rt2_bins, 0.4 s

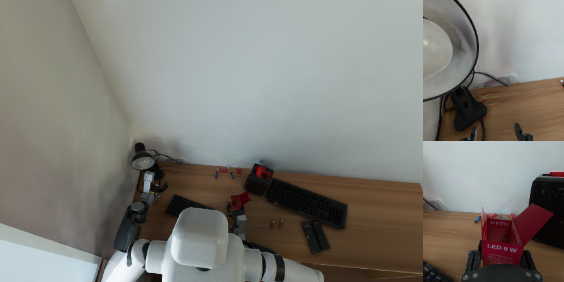R 339 -137 72, 98 19 -11, 19 -98 -4, 52. L 401 292 127, 81 -11 -58, -13 -99 0, 70. Camera -89 -8 1362, 54 2 -84, 9 -100 3

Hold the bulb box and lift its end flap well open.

0 128 128 128 128 128 128 18 128 128 128 128 128 128 0
